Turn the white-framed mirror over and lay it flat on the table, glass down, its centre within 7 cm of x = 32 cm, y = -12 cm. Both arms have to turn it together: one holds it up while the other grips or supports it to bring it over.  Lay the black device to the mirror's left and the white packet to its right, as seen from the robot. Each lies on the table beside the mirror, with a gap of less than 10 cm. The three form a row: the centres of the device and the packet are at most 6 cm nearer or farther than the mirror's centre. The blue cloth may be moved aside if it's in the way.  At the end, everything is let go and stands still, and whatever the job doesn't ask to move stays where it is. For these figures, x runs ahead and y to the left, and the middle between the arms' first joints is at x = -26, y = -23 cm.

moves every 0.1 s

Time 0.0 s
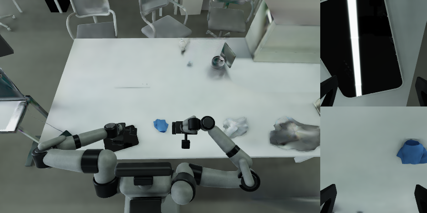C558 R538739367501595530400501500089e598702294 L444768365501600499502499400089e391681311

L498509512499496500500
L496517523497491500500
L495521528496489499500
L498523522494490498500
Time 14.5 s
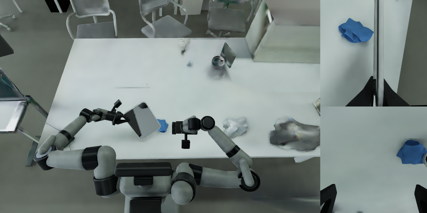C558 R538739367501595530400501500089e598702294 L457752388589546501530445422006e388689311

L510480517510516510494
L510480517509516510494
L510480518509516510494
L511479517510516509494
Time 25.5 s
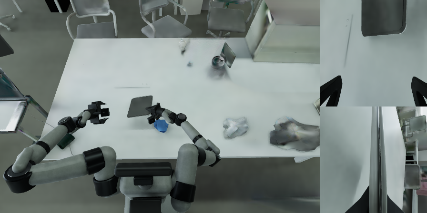C558 R481764417417536542478409534006e570733327 L425729392546569556516555418079e391657286

R486505516512497496495 L462491501490490502505e503496489
R486505516513497496495 L464489501490490502505
R486504516512497496495 L468488502491491502500
R485505515511497496495 L465492499490490502500
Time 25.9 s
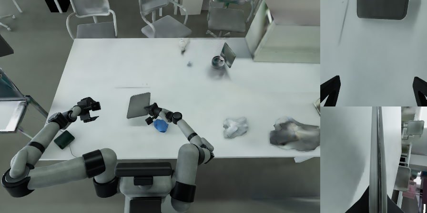C558 R477770422418536545469407518006e563735332 L412725392538577551525544414083e393655283

R485504515512497496495 L461492499489489502500
R485503515511498497495 L464491499490490502500
R487503512509498498495 L464491500490490502500
R489503511507498499495 L464492499489490501500
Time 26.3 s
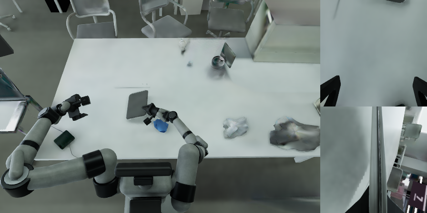C558 R473776427419535548462407505006e556735336 L396720391529585544535533412083e393654283

R491502511506498499495 L466492499490490501500
R492501509505499500495 L468493499490490501505
R493499507503499501495 L467494499489490501505
R495500507 L466494499490491502500
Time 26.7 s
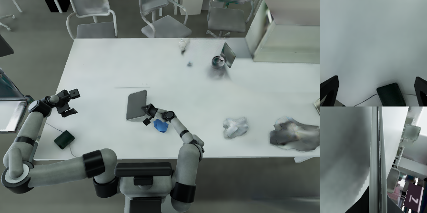C558 R472780428419535548460408500006e552735338 L383714391522591536546523414087e392655286

R496500507 L465497498489490502500
R496501505 L464502497488489501500
R497500505 L470503498490490501500
R500499504501501501514e495505499 L471511498490488501500
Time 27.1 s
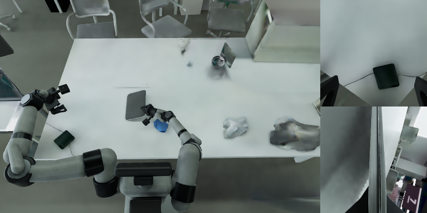C558 R470782429418534547461408499006e549735340 L371712391516595528556515418087e390658290

R500497503501501500506e497506497 L468517498489486501500
R501498502 L476516498492490501500
R498498501500500500517 L481523497493490500500
R499496503500500500519 L478527497493487501500
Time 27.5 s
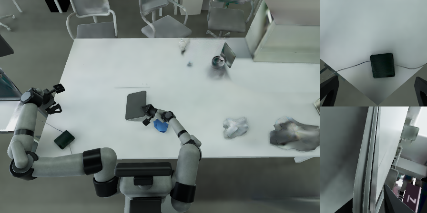C558 R471783429419534548461408499024e548736339 L359717390510598520569507428087e388664297

R499496503500500501512 L480527496493488501500
R500497503500500498520 L485530496494488500500
R499498502500500495519 L483532498495487501500
R500502501500500493511e501503497 L481533497495487501500
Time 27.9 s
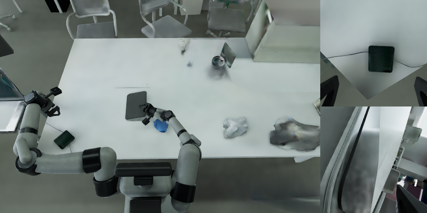C558 R470781430420537548457410498048e548736339 L352727389507599514580503440087e387670302

R500502501501500491518e502501498 L483536497495487501500
R500506500500501488517 L482536498495486501500
R500506500500501488510 L482533497495487502500
R501506500500500488518 L484535497494487501500
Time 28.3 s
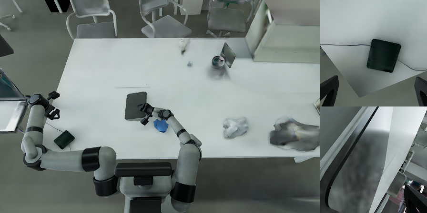C558 R469783430426548548445417499068e549736339 L345739389503600509590502456087e387678308

R502504502501500487517 L484535497495486501500
R502503502501501488510 L486534496495487500500e508518523
R507503502501501490510 L489530497495489500500e509515522
R513504501500500491509 L489525499496490501500
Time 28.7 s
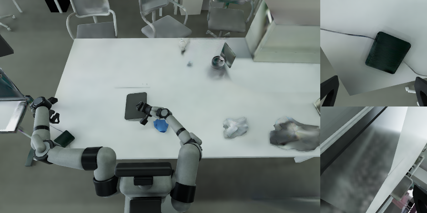C558 R469784430434558548433426498087e550734339 L338751386501600502596500471087e389685316

R523504502500501493505 L495510503499495501500
R528502501501500497500 L500505500
R531494498 L502503499
R532486496 L500502498
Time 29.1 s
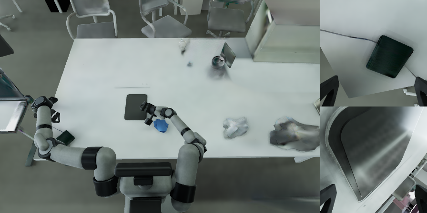C558 R478783429436560548430428497089e556732338 L338753388501600503596499474087e390687319

R529475498 L500501498
R526473497 L500502498
R522472496 L500502498
R518481498e518484498
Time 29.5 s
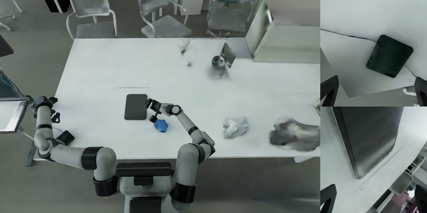C558 R486771429436559549431428496089e565728336 L338753387501600502597499474087e390687319

R517486498e516485498
R514486498 Le502496502
R512487498 Le503495503
R511490499 L498498501
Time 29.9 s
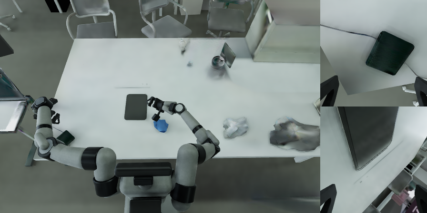C558 R489766428436560548430428496089e569724336 L338754386500600500597500475087e391686319

R510492499 L500497503
R510493500 L501500502
R508495499
R507496499
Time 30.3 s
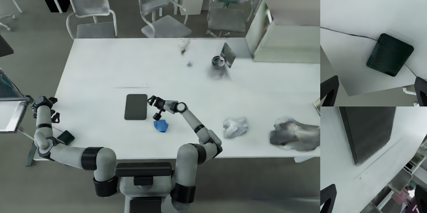C558 R491762428436560549430428497089e572722335 L338753387501600502597500475087e391686319

R506497499
R507497500
R507496500
R506497499
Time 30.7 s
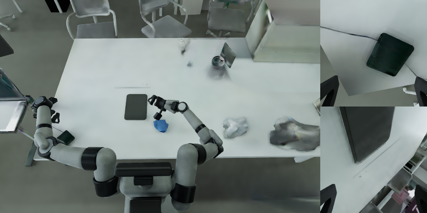C558 R492761428436560549430428497089e573721335 L338753387501600501597500475087e391686319

R505499499
R504501500
R504501500
R504501500
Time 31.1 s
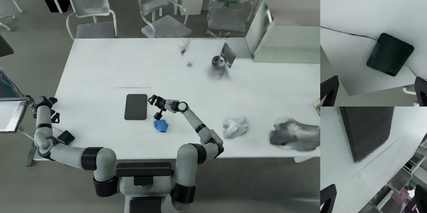C558 R493760427436560548430429497089e573721335 L338753387501600501597500475087e391686319

R504501500
R503501500
R502501500
hold
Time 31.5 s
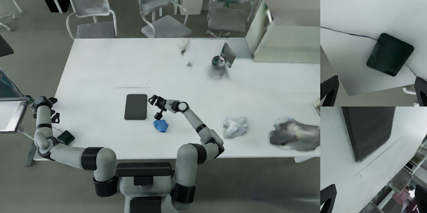C558 R493760427437560548430429497089e573721334 L338753387501600501597500475087e391686320

hold
L505515503500494505500
L510529506499489511500
L518537508499488511500
L520542506499489509500
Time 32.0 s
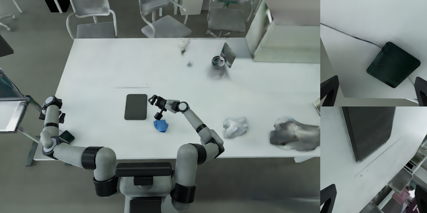C558 R494760427437560548430429497089e573721334 L340762390486599501598514488087e392691322

L512535501502488505500
L508529499505488503500
L500525493507488500500
L499525488508489497500
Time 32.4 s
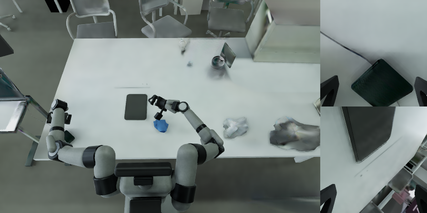C558 R494760427437560548430429497089e573721334 L343771392482598508598517503087e392701322

L496524484509489495500
L494522483509489495500
L496522484508490496500e494524476
L498522485507492496500e497521478
